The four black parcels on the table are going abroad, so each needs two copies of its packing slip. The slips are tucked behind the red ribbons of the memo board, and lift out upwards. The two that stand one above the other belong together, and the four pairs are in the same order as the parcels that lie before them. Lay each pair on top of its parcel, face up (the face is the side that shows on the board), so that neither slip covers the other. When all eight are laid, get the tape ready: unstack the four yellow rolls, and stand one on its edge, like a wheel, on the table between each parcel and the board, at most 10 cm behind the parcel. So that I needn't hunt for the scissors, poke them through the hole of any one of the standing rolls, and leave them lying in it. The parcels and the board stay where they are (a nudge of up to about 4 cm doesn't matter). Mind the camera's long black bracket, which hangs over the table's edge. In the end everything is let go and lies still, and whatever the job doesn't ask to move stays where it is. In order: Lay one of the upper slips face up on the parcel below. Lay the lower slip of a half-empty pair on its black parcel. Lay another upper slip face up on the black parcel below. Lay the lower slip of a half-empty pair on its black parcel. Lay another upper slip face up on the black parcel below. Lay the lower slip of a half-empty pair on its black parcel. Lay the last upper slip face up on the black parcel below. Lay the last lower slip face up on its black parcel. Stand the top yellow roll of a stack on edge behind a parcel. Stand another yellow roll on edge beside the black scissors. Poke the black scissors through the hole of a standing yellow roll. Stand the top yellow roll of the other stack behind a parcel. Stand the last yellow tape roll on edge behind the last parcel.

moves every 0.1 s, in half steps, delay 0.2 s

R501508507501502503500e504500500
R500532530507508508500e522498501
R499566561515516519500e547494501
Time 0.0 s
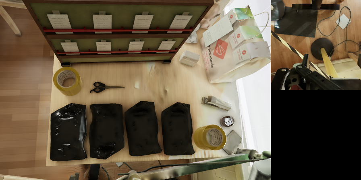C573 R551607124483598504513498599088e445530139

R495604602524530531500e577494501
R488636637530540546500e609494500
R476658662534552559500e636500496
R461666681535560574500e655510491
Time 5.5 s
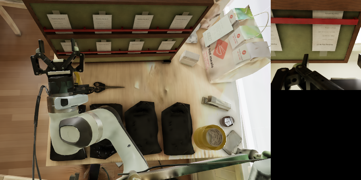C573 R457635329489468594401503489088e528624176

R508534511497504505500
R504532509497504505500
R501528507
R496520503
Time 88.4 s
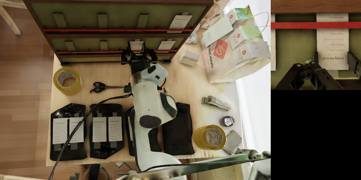C573 R522674349491533594400501491056e513625195

hold
hold
hold
hold
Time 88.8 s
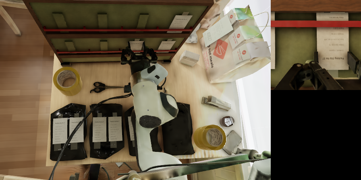C573 R522673349492533594400501491056e514625195

R501470489508500502490
R500440479516500504490
R502414458518500505490
R499408434519498503490
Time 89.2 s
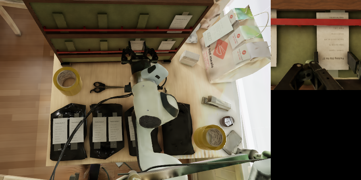C573 R523670349493531595400501492056e516626191

R483426418501502503490
R471418411492504507490
R449440413477510506490
R430470419469508503490
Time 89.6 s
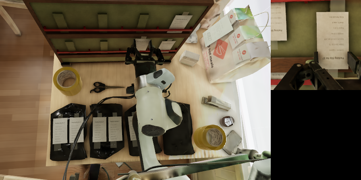C573 R527656342497525597400497498056e525626179

R426498430469506503490e537386440
R433512434463510505490e524358460
R450518437458514507490
R477514438451520506490
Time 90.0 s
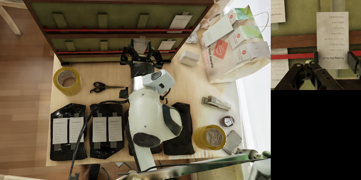C573 R521647335501533595400494503056e532620168

R494510435450522505490
R504520443461518501490
R506530451473512499490
R506540460481506501490
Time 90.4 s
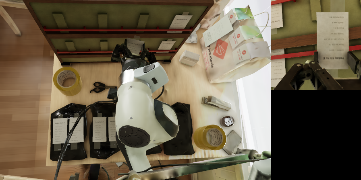C573 R517643331506548588401491512056e533605165

R506550464485504503490
R503550470486502504490
R501544473486502504490
R500530479490502501490
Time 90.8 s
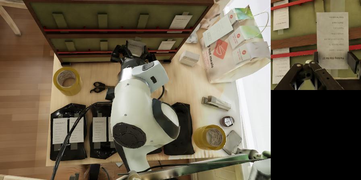C573 R518643328510553584402493516056e532597164

R500510487
R501498494
R499492497
R498494499
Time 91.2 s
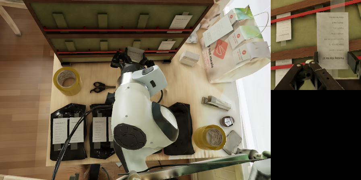C573 R518648326510556582402492517056e532596164

hold
R498502504
R498504504
R498502504
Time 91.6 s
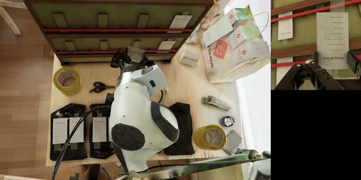C573 R518647325511557581402494518056e532593163

R497500505
R497500505
R497500505
R500500504
R500500504
R500500504
R500500504
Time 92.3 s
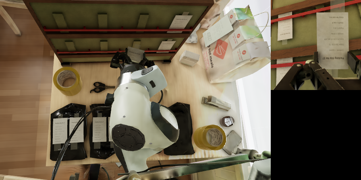C573 R517647325511557582402493517056e532593163

R500500504
R500500504
R500500504
R500500504
R500500504
R502498505
R500496504
R500496504
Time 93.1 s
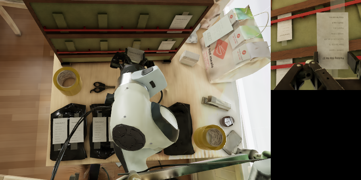C573 R517647325510557582402492518056e532594163

R506502501499498497490e500502500
R522520496492500493490e503506499
R548544487482504490490e504512497
R573574474469506486490e505518496
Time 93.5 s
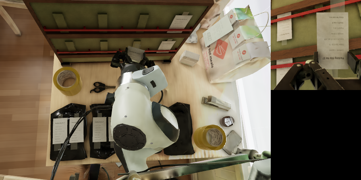C573 R518647325510556582402492518056e532594163

R590604455457506483490e507524492
R599626435448502483490e508530489
R598642412440498486490e510534485
R590652392432492491490e511536483
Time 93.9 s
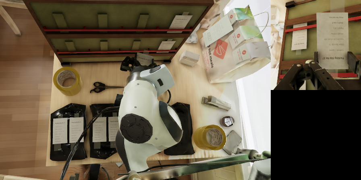C573 R530659321519569570403504522056e533597163

R572656375428486498490e510536482
R553650365427478504490e509536484
R530640360429474509490e508534486
R513622359435470515490e508532486
